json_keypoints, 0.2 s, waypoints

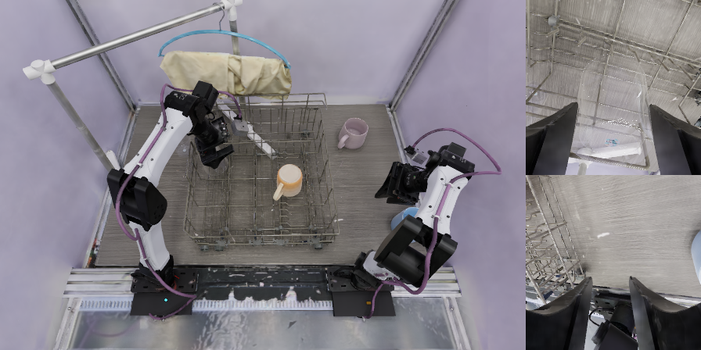R 214 -375 179, 38 31 -87, -20 -89 -40, 42. L 348 150 212, 10 -32 -94, -96 -28 0, 75. Camera -164 -9 970, 50 0 -87, -1 -100 -1
{"right": {"points": [168.0, -412.0, 284.0, 219.7, -347.2, 191.9, 207.6, -402.3, 167.0]}, "left": {"points": [335.8, 188.3, 325.4, 302.3, 136.0, 212.3, 393.1, 163.0, 212.6]}}

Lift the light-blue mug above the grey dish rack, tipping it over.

{"right": {"points": [133.4, -439.7, 263.1, 188.5, -386.2, 165.8, 182.7, -445.7, 149.5]}, "left": {"points": [333.4, 189.4, 324.3, 304.9, 145.3, 210.1, 377.0, 165.4, 208.9]}}
